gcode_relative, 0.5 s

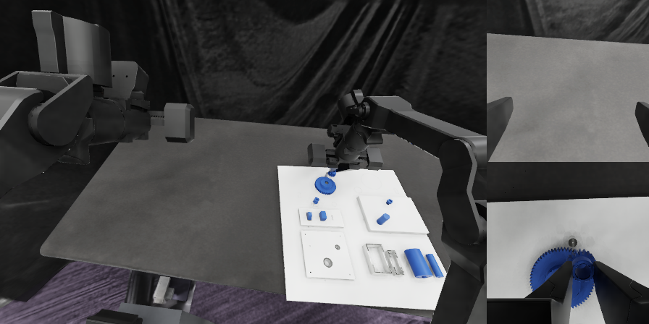R 449 -190 65, 17 1 -99, 1 -100 -1, 12. L 352 241 290, 79 -2 -62, -1 -100 2, 86. Camera 43 40 553, 64 7 -77, 10 -99 0

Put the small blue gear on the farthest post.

T1 G91 G1 X1.3 Y-0.8 Z-2.2 A-0.1 B0.0 C-0.3 S0.0
